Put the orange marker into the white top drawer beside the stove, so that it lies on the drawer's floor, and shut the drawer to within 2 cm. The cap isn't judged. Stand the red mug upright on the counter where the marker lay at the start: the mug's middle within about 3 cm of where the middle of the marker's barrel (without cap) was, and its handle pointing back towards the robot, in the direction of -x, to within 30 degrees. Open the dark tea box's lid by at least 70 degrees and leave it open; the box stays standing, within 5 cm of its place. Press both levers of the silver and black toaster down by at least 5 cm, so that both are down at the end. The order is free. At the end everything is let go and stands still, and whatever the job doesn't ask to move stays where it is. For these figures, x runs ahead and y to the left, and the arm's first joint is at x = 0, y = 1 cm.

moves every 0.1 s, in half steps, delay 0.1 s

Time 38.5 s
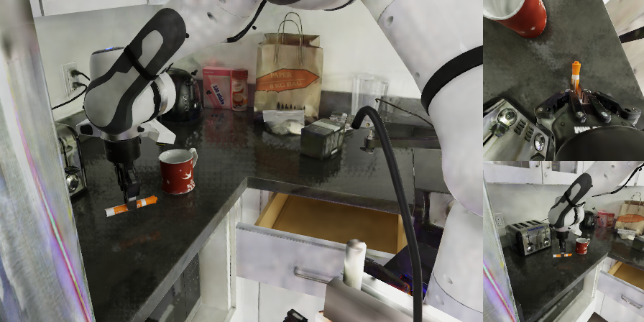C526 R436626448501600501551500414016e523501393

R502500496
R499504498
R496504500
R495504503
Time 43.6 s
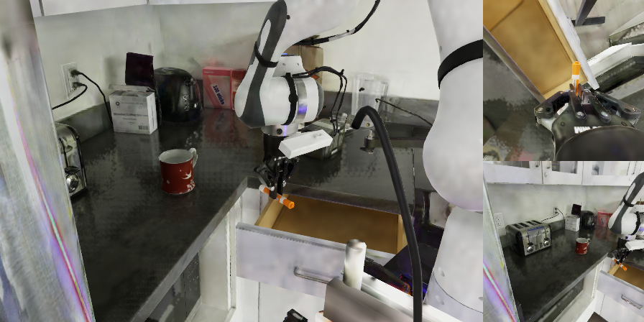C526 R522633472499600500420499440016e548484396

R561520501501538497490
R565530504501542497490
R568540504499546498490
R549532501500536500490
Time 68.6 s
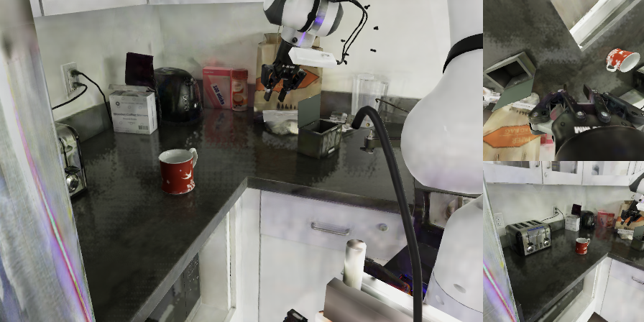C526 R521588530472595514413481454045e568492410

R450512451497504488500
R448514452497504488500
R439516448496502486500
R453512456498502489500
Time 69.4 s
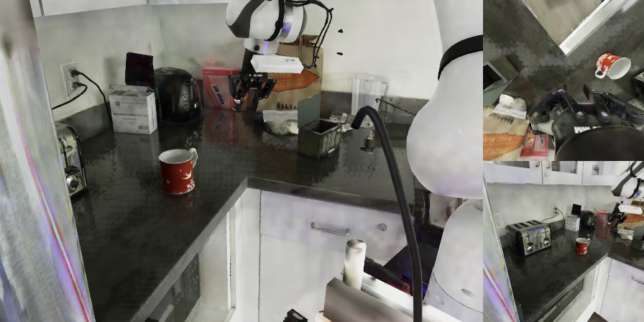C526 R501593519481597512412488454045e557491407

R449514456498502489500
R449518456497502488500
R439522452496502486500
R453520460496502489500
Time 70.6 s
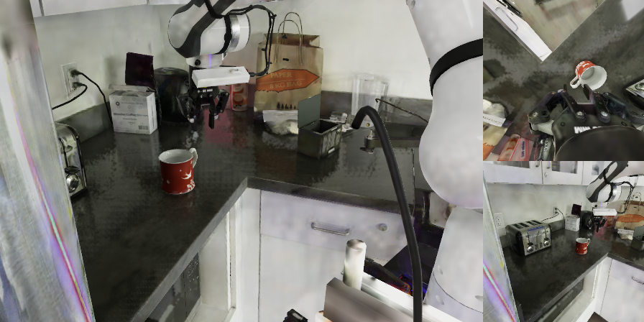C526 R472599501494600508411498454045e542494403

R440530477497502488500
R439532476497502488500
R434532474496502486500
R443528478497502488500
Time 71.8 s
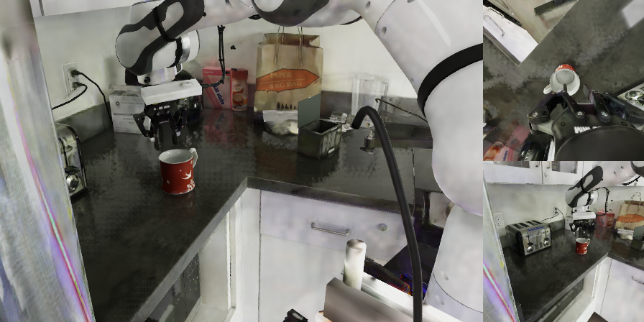C526 R451607490504600504412506454045e528508403

R484514493500502493500
R484514493500502493500
R487512494499502494500
R494512497499502494500
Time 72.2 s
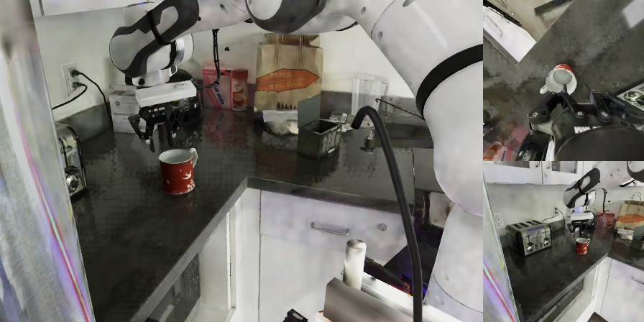C526 R448608489505600504412507454045e526510403

R498510501499502494500
R501508502
R502508499
R502508499
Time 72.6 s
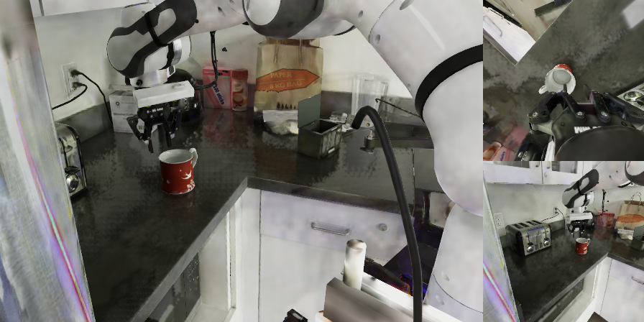C526 R447608489506600504412507454045e525512403

R499508498
R499506498
hold
hold
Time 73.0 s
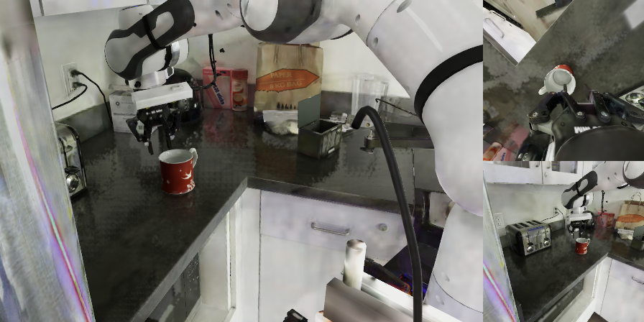C526 R447609488508600504412509454045e524513403

hold
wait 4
R500520500
R499542503
R499556503
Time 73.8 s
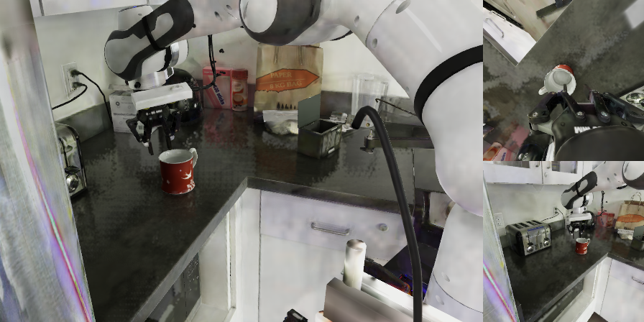C526 R447610488509600503412509454045e524514403

R497562506
R493560509
R490554511
R490536511
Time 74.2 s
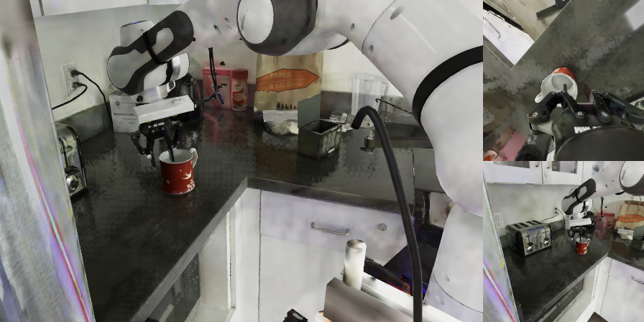C526 R448619488510599502412510454045e523518404

R490520511505500504500
R490508511505500504460
R492500510505500504460
R492500510504500502460
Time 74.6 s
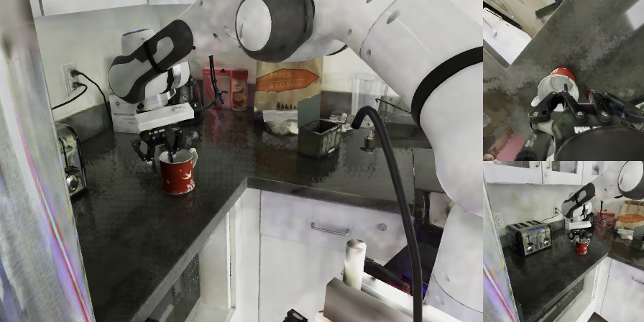C526 R448622488509600502412509454038e522520405

R492500507502500503467
R494502506502500503477
R496504505501500502487
R498504501501500502494
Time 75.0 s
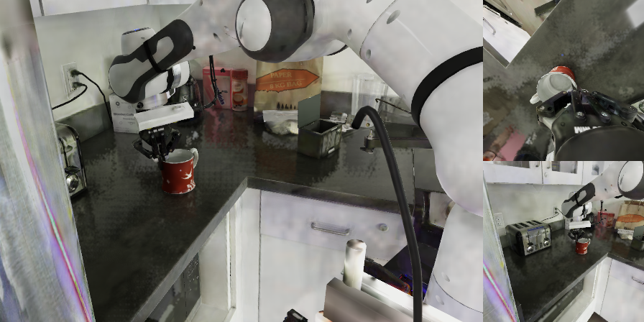C526 R447622489508600504412509454006e522520405

R499506498500500500495
R499506498500500500495
R500506496
R500504496
R500504496
R500504496
R501470497
R501434497
R501436497
R501436497
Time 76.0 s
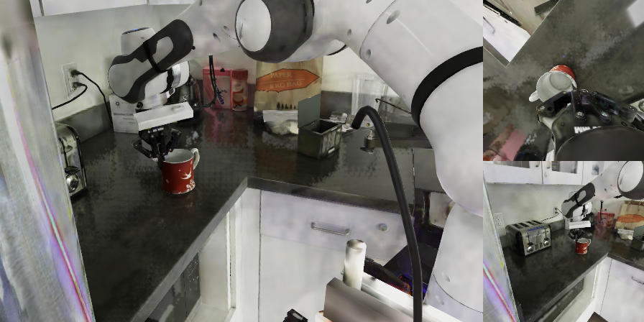C526 R447621489508600505412509454005e522520404

R505446497
R509456495
R510462494
R512462493
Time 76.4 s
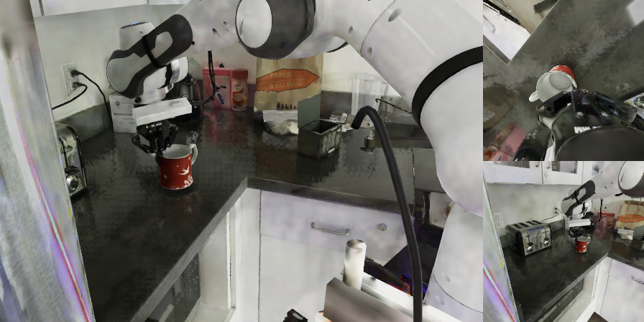C526 R446618490507600505412509454005e523518404

R509464495
R507472496
R505486497
R502500496
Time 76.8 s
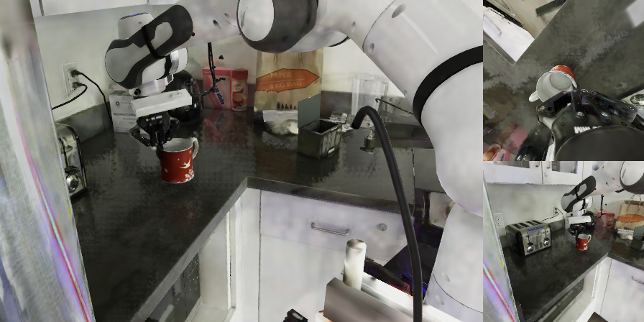C526 R447614490508600505412510454005e523516404

R502508496
R502510496
R501508497
R498504501
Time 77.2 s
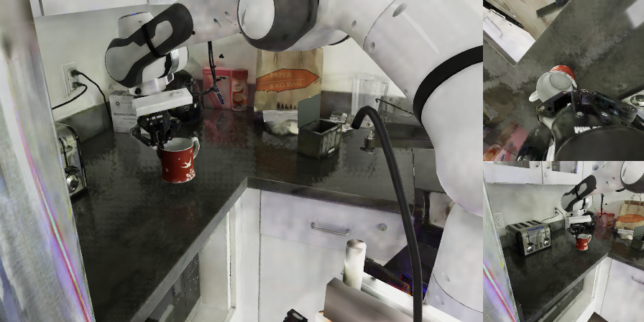C526 R447613489509599504412510454005e523516403

R497500502
R495500503
R495500503
R495500503
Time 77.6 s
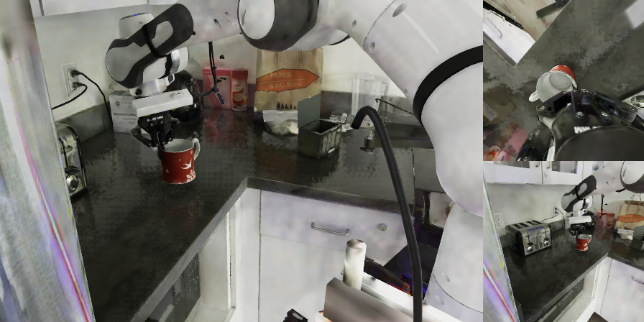C526 R448614489509600504411510455005e523516404

hold
hold
hold
hold
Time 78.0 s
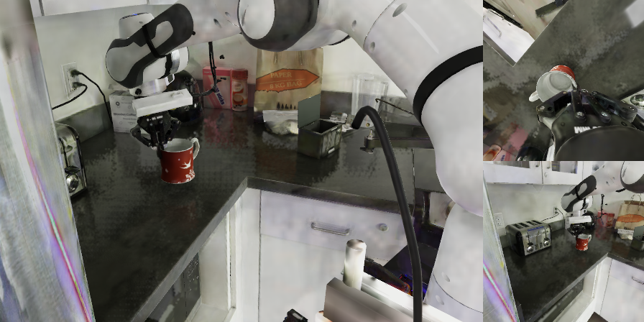C526 R447613489508600504411509455005e523516403

hold
R497500488498516501495
R496498477498534501495
R495496468500548500495
R495494461501556497495
R496490458502558496495
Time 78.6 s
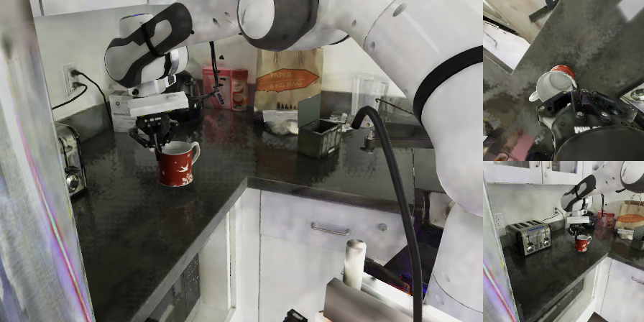C526 R446614487507600501406507467005e523515403

R498488457502560496495
R500488456502560496495
R502488457502562496495
R502490457502562496495
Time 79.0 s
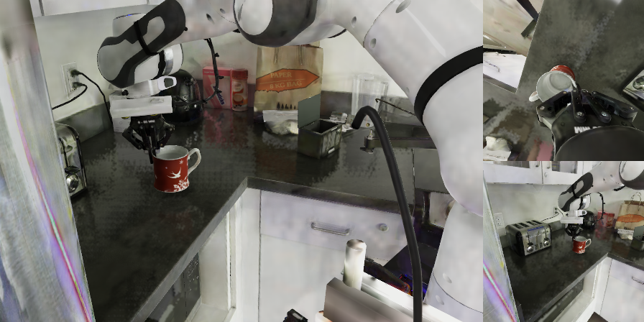C526 R444613481507600499400507495005e522513400

R502490457501562495495
R501492458501562495495
R497494460502560496495
R494496459501560497495
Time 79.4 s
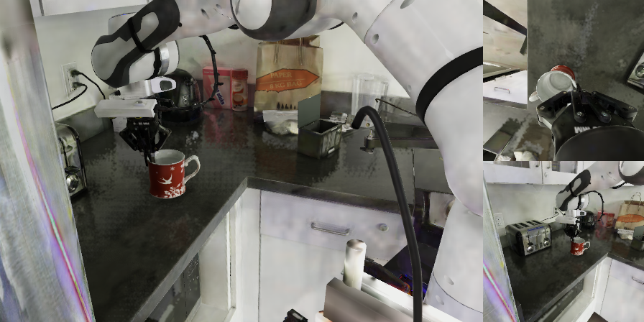C526 R443613476507600497403508524005e520510398

R493498460501560497495
R489500462501562497495
R488502463502562496495
R484504465502560496495
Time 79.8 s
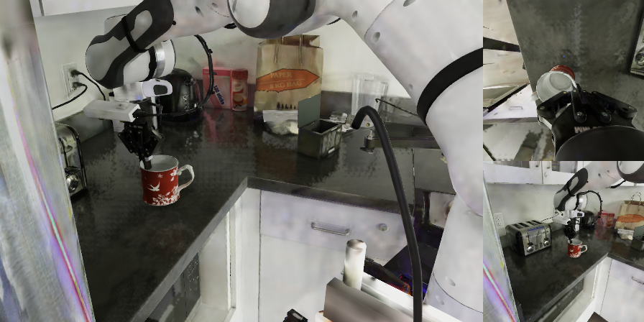C526 R441614471506600495414508550005e519509395

R481506465501560497495
R481504465501560497495
R480502466501560497495
R480500466501560497495
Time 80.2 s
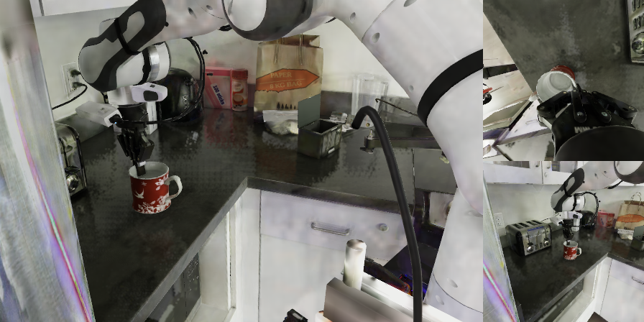C526 R438615466505600493432509573005e517508393

R479496464501560497495
R481496465501562497495
R481494465501562497495
R486516469501548497495
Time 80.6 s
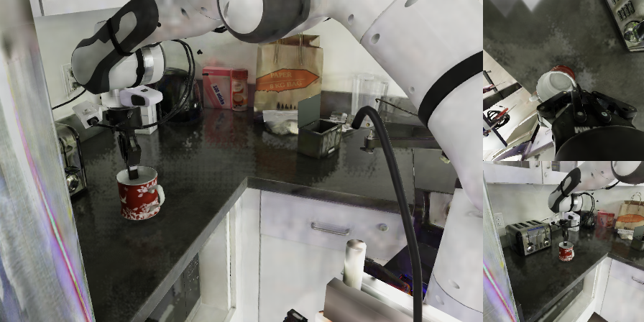C526 R434615462503600491456509589005e516508391

R491536473501536497495
R495546480501522497495
R497550488501514497495
R496536493501508497495
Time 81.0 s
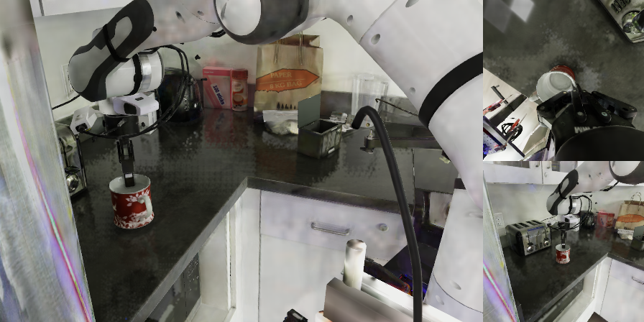C526 R433618459502600491470509595005e515508390

R492524495501506497495
R491512496502506499535
R491510496502506499535
R491510496502506499533
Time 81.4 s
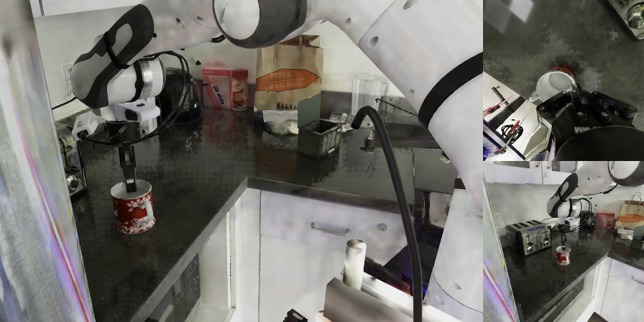C526 R434621459502600491472509595012e514509390

R491510493501504497524
R492510495501504497514
R495510496501502497505
R497508499
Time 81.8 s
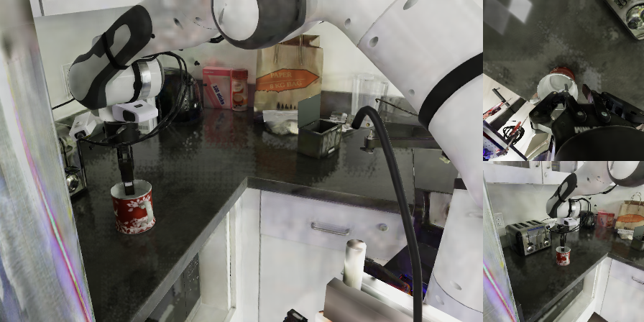C526 R433622458502600491474509596040e514509389

R498506504
R497502506
R497500506
R497498502
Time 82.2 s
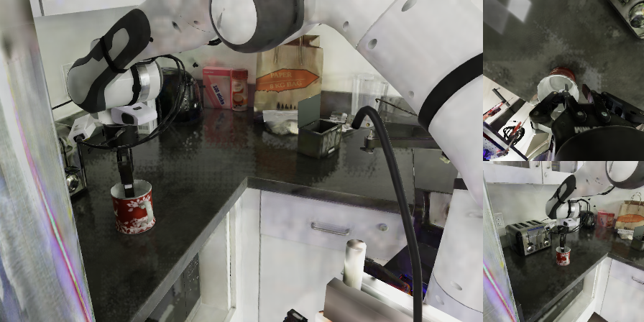C526 R433623458503600492474509596040e513510389

hold
hold
R502460496
R502422496
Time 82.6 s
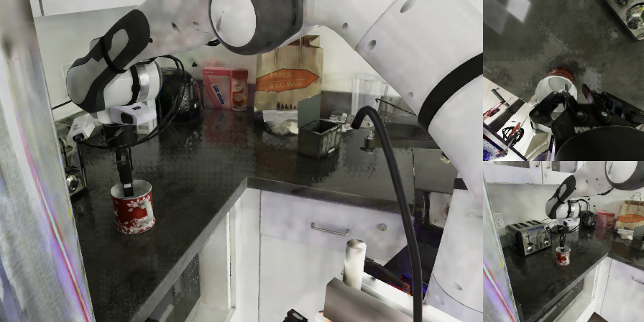C526 R432623459502600492474508596040e513510389

R503392498500500500513
R507374496500500500513
R512374493499500498528
R514380489499500498519
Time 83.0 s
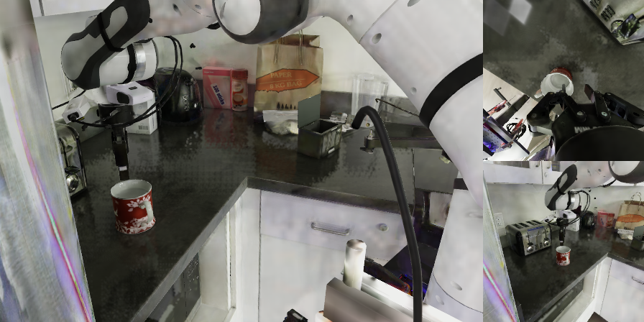C526 R431610459501600491474509596052e515507388

R516390491501500497535
R516396491501500497527
R517426493502500496518
R516456495502500496508
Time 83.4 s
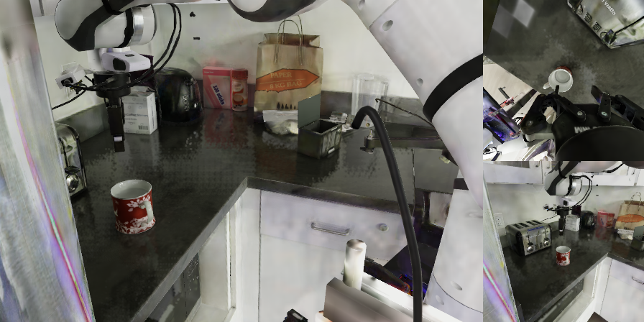C526 R431594459500600490474509596084e518501387

R516482495
R517496497503498494500
R517498497503498494500
R515498498503498494500
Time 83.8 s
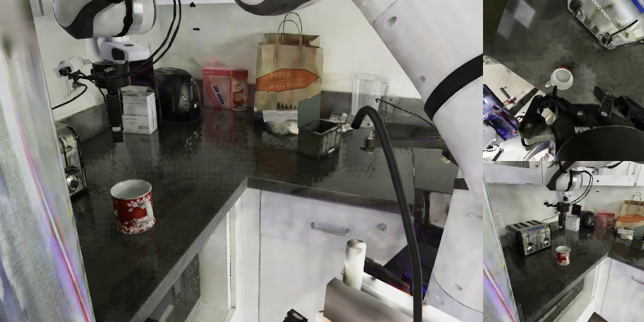C526 R431590458500600490474510596088e518499386

R513496499
R511496498
R508496498
R507496496
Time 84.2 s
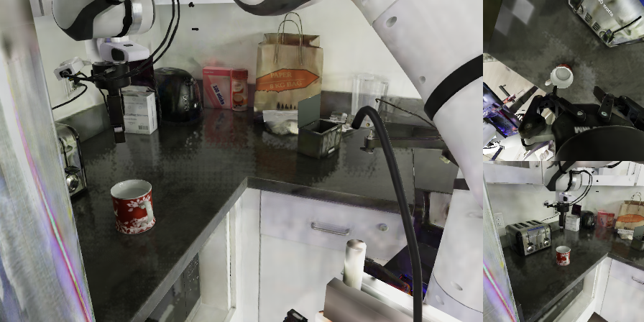C526 R432590459503600492474509596088e518499386

R505496497
R504496495
R502498496
hold
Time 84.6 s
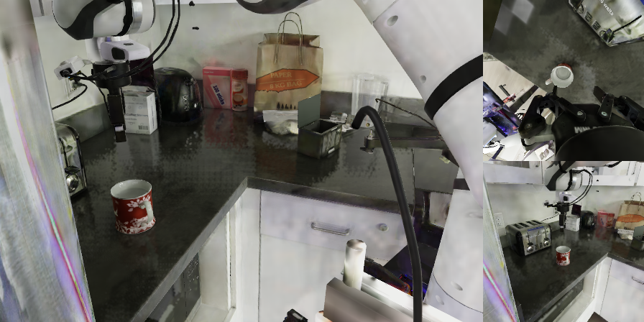C526 R432590459503600492474509596088e519499386

hold
hold
hold
hold
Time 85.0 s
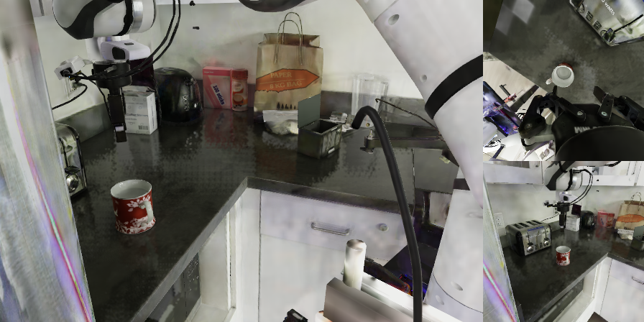C526 R433590458503600491474509596088e519498385

hold
hold
hold
hold
